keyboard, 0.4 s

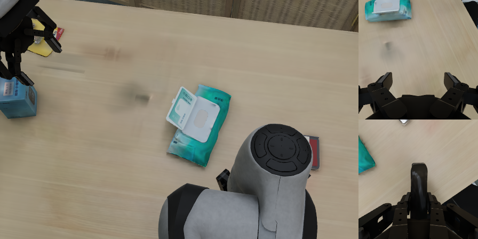R 118 745 177, 1 100 3, 68 1 -73, 25. L -275 671 452, 37 91 -20, -49 0 -87, 80. Camera 893, 0 90 44, 100 0 0

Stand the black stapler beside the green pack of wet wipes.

R> a29 r11 w33 e3 x25
